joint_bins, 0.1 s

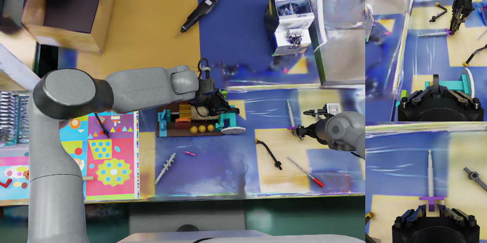R joints 13 16 -91 94 108 -27 13, 389 -395 19, 21 13 -97, 6 -99 -12, 23. L joints 159 81 -82 -71 -71 10 21, 459 -149 91, -1 -61 -79, -100 1 1, 12. Camera 136 23 1135, 26 -1 -96, -3 -100 0

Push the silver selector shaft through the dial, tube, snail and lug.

128 129 128 127 128 128 128 57 128 128 128 128 128 128 128 0
